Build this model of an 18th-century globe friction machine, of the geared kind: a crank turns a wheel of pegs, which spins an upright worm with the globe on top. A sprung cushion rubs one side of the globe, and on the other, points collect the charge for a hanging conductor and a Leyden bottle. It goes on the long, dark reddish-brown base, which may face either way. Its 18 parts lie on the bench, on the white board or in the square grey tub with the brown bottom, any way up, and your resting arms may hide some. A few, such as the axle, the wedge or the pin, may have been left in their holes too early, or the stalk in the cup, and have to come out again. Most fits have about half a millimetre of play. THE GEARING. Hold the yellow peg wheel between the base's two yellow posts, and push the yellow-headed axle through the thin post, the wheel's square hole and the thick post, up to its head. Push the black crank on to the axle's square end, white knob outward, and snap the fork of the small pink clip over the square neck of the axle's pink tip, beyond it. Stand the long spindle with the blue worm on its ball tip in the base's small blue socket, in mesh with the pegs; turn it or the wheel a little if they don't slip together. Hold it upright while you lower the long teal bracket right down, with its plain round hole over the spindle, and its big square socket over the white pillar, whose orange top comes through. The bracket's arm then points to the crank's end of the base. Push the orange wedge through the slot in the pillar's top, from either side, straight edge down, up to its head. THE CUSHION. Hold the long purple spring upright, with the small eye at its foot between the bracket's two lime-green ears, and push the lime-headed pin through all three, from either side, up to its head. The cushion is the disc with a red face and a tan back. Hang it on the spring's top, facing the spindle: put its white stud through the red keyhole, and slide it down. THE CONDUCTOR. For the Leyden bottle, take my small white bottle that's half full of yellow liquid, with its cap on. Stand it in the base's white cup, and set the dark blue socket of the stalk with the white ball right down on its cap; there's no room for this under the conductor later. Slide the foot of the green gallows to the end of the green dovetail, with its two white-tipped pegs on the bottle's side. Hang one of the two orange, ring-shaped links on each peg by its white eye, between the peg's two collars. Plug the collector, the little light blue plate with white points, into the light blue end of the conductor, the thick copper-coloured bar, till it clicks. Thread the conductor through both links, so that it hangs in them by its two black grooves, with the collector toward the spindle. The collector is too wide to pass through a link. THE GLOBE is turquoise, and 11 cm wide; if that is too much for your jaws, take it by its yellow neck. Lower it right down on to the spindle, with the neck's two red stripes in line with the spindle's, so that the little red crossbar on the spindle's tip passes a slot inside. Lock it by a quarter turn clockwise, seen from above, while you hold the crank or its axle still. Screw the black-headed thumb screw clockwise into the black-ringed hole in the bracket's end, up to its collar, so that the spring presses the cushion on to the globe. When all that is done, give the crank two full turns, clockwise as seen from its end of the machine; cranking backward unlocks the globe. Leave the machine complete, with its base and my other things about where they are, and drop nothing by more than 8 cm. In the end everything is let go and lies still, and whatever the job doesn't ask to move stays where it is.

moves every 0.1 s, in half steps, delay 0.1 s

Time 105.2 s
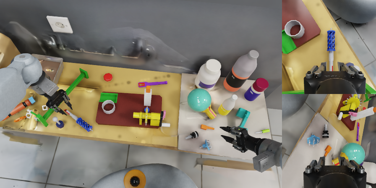C563 R583724322457572554477433571037e634619208 L417733347520597486440501420033e388622277

R575518480494520515500
R575520480494522517500
R573518480493522519500
R567518483494518515500e505482511
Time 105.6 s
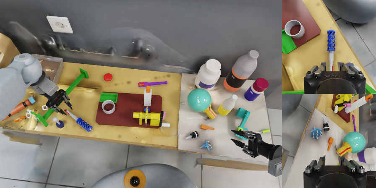C563 R596727318455569558496434575037e633617206 L417733347520597486440501420033e388622277

R566518487492520517500e509480523
R565522481489520521500
R553518485492514515500
R544516490492512515500
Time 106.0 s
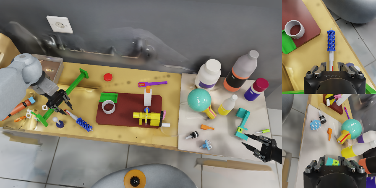C563 R608730315454565560516439578037e634615209 L417733347520597486440501420033e388622277

R537514493491512519500
R540518491490512517500e512498532
R525512495495506509500
R517512494495506509500
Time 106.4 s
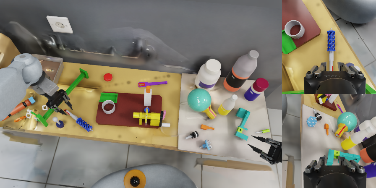C563 R615732314451563561529446579037e636616213 L417733347520597486440501420033e388622277

R517510496492508515500
R517512496492506515500
R514510498495504509500e501516504
R510510497495504505500e499520492
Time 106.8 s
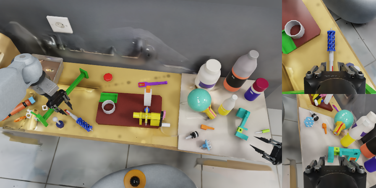C563 R617734314448561560538453580037e637616218 L417733347520597486440501420033e388622277

R507504509499504506500
R505508507497502504500
R503510506497502504500e499522496
R503508506497502506500e498528488
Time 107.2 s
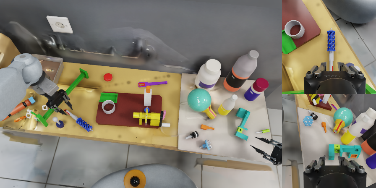C563 R619735314447560560541457580037e638619218 L417733347520597486440501420033e388622277

R505504507
R503500506
hold
hold
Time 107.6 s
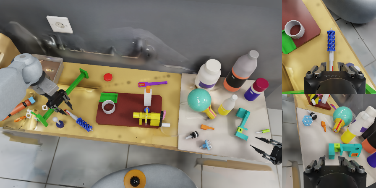C563 R619736315446560560543458580037e637623217 L417733347520597486440501420033e389622277

hold
R492506511 L504516499
R483514520 L508530497
R476520525e498530500 L511536493
R477518523e497534494 L509532495500502498500
R485506518 L506520497
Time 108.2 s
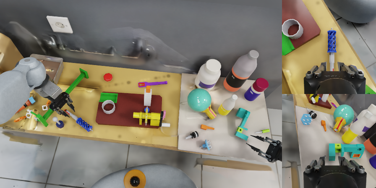C563 R616740318446560559543459580037e638625218 L419739347520597486440501420033e389625278

R488508514 L502518498
R486512512 L504518501
R488510512e493526489 L503520496
R493506507e491528479 L500512498
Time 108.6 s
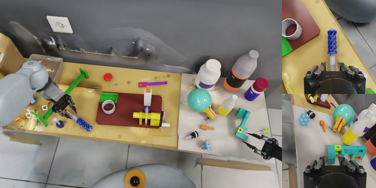C563 R614742321446560559543459580037e637629219 L420743346521597486439501420033e390627279

R497502510 L500508500
R495504509 L502508502e497514495
R495506507 L502510500e497516495
R495506507e492522487 L504508501
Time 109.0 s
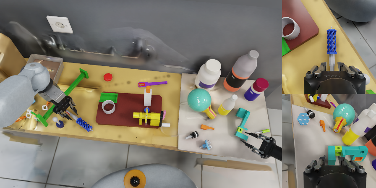C563 R612743322446559560543458580037e636633217 L421745346520597485439501421033e390629279

R495506507e490528483 L498508500
R497502510 L500508502
R497500506502502500463 L500504502500498500467
R500502500500502498463 L500500502502500500467
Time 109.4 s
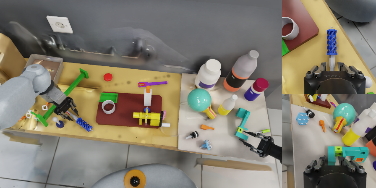C563 R612744323446559560543458580031e635636215 L421747345520597486440501420027e390630278

R498502500500500500476 L500498502502500500479
R498500500500498500481 L500498502500500500485
R498500500500500500481 L498498502500500500485
R500500500500500500481 L500498502500500500485
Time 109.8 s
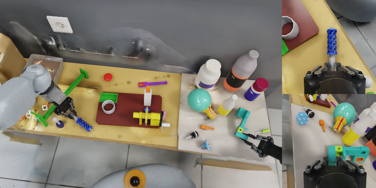C563 R612744323447559560543458580020e635636215 L421747345520597486440501420016e390630278

hold
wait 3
R502480498501494494490 L502490502508504501490
R503458494504490488490 L502480502514508504490
R505436493506486485490 L504472499518512504490
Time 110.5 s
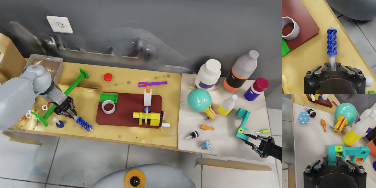C563 R612742323447561559540457581020e635635214 L421746346519598489438503421016e389629277

R508430483506484483490 L510470499520514505490
R510444487506488487490 L511476495514510504490
R504442488506488485490 L514476498516510504490
R502432486507484481490 L516474500522512505490
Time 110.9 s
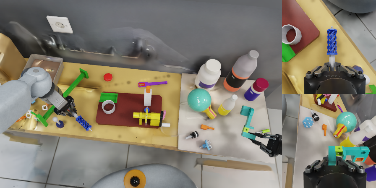C563 R614730319448565555526450583020e634628207 L422740347515599500432510427016e384624271

R501432490508484483490 L516474498520512505490
R493434495509482479490 L525474497522514505490
R484430498510480475490 L530470502527518508490e477496464
R483446506508486485490 L525478497518512504490e483502473
